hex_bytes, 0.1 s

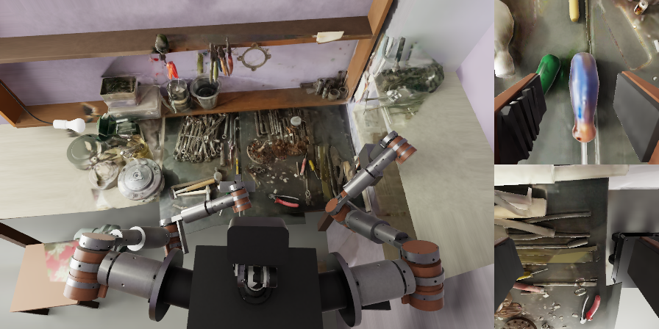R 481 1116 596, -1 100 1, -3 1 -100, 72. L -39 1221 600, -1 90 43, 100 0 2, 46. Camera 1300, 0 86 51, 100 0 0

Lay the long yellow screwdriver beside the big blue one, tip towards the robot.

80080080080080080000380C8007F680080080060E
